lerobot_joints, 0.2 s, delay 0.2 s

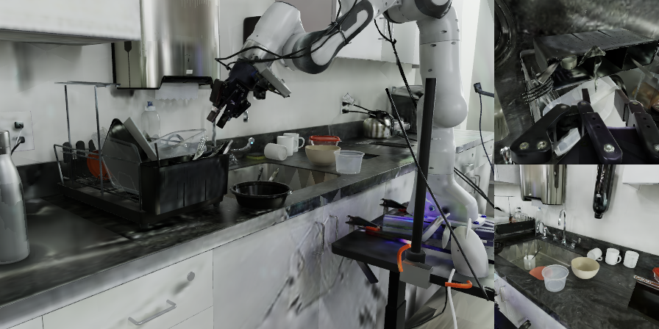R joints 31 6 27 -120 -9 158 63, 368 586 250, 30 45 -84, -8 89 45, 33. Camera -403 1349 353, 65 -74 -20, -75 -66 1
{"j1.pos": 31.0, "j2.pos": 5.9, "j3.pos": 27.1, "j4.pos": -119.5, "j5.pos": -8.7, "j6.pos": 157.9, "j7.pos": 62.6, "grip.pos": 39}

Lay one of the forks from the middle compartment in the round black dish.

{"j1.pos": 31.4, "j2.pos": 6.2, "j3.pos": 26.6, "j4.pos": -119.0, "j5.pos": -8.9, "j6.pos": 157.4, "j7.pos": 62.6, "grip.pos": 39}
